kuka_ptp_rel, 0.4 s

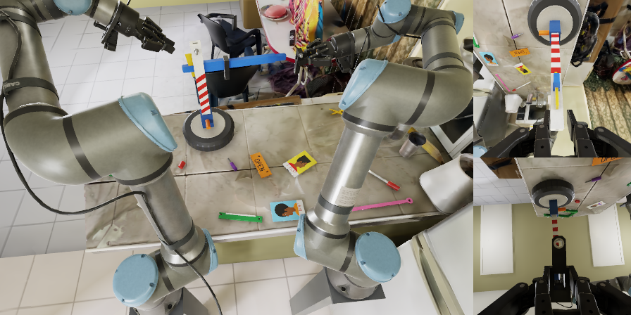R joints 63 -56 62 -33 -31 -333, 651 -231 335, -4 96 -26, -100 -3 5, 30. L joints -68 -107 -63 -120 44 -65, 623 202 439, 6 -73 -68, 100 9 -1, 27. Camera -155 49 945, 56 -3 -83, -9 -100 -3

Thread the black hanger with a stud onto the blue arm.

R: PTP_REL {A1 1.84, A2 0.81, A3 -1.53, A4 1.76, A5 0.86, A6 -2.52}
R: GRIP(0.1)
L: GRIP(26.2)
